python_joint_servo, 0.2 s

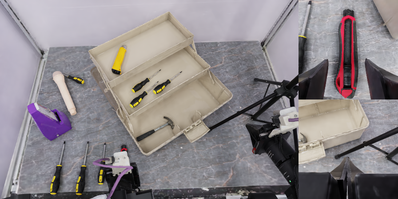R joints 0 28 40 -31 -12 -4, 229 -265 246, 92 22 -31, 23 -97 0, 0. L joints -82 77 32 -41 -56 -87, 146 136 47, 81 9 -57, 12 -99 1, 56. Camera 28 37 842, 45 0 -89, -3 -100 -1
right.servo_j([0.004, 0.484, 0.706, -0.542, -0.212, -0.066])
right.gripper.move(0.000)
left.servo_j([-1.423, 1.350, 0.562, -0.723, -0.972, -1.513])
left.gripper.move(0.056)

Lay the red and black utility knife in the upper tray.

left.servo_j([-1.381, 1.380, 0.499, -0.561, -0.963, -1.427])
